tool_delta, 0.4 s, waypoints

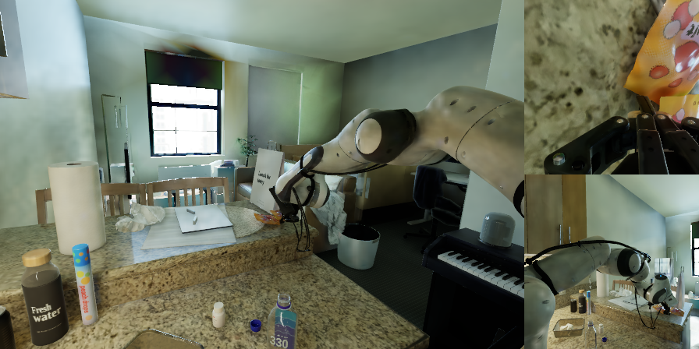R 99 408 1046, -29 84 46, -45 -55 71, 0. Camera 539, 1 19 98, 100 -3 0

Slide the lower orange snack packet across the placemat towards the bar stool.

R509492497502500500499
